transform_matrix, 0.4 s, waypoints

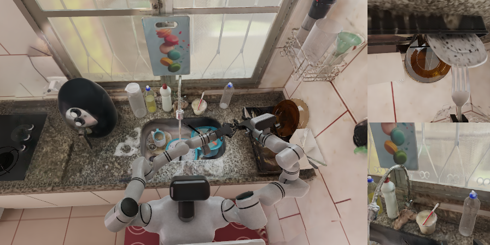R 407 -287 322, 81 29 -52, 34 -94 1, 43. L 420 -291 231, 36 -93 -3, 93 35 11, 8. Camera -108 20 1150, 53 -3 -85, -5 -100 0
right matrix: 0.480 0.344 0.807 0.407 0.187 -0.939 0.289 -0.287 0.857 0.012 -0.515 0.322; gripper: 0.043
left matrix: 0.092 0.930 0.355 0.420 0.064 0.350 -0.934 -0.291 -0.994 0.109 -0.027 0.231; gripper: 0.008

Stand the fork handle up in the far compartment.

right matrix: 0.486 0.342 0.804 0.412 0.182 -0.940 0.290 -0.285 0.855 0.006 -0.519 0.304; gripper: 0.044
left matrix: 0.086 0.932 0.353 0.420 0.061 0.349 -0.935 -0.291 -0.994 0.102 -0.026 0.231; gripper: 0.000
